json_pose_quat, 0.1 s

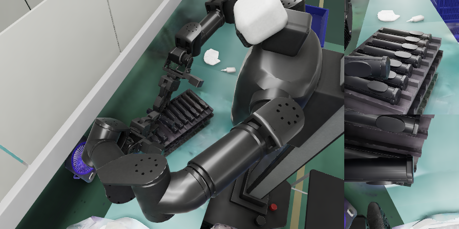R 376 88 213, 13 64 -76, 18 73 65, 25. L 349 140 240, -14 -80 -58, 9 57 -82, 40. Camera 94 573 1024, 23 -51 -83, -92 -39 -1
{"right": {"position": [0.376, 0.088, 0.213], "rotation": [0.028, 0.110, 0.931, 0.348], "gripper": 0.025}, "left": {"position": [0.349, 0.140, 0.240], "rotation": [0.041, -0.070, -0.885, 0.458], "gripper": 0.040}}

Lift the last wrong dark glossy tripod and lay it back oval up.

{"right": {"position": [0.375, 0.087, 0.218], "rotation": [0.030, 0.089, 0.916, 0.390], "gripper": 0.012}, "left": {"position": [0.348, 0.138, 0.242], "rotation": [0.036, -0.068, -0.889, 0.451], "gripper": 0.041}}
